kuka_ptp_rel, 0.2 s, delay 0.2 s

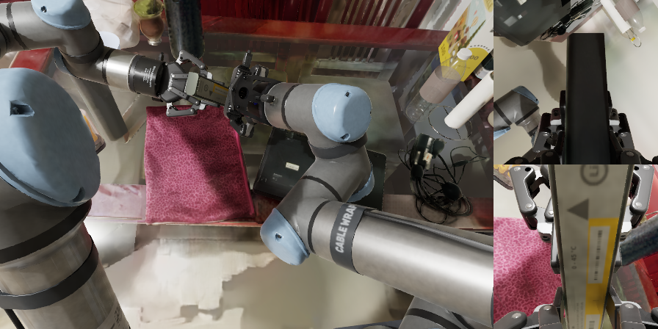R joints -46 -90 -131 2 81 -43, 524 -33 253, 66 43 -61, 75 -29 60, 41. L joints -82 -120 -82 -151 27 30, 515 -2 279, -32 -94 -6, 75 -29 60, 41. Camera 67 14 762, 50 -10 -86, -11 -99 6

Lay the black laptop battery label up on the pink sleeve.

R: GRIP(1.3)
L: GRIP(70.1)
